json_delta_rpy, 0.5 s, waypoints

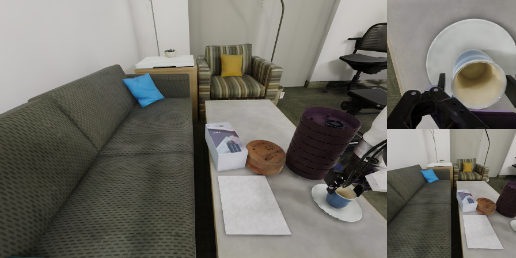R 490 -62 62, 1 -1 -100, 31 95 0, 74. Camera 264 472 547, 82 -13 -55, -17 -98 -3

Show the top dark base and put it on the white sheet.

{"arm": {"position": {"x": -0.3, "y": 1.0, "z": 25.5}, "rotation": {"roll": 0.1, "pitch": -0.1, "yaw": -0.3}, "grip": 0.85}}
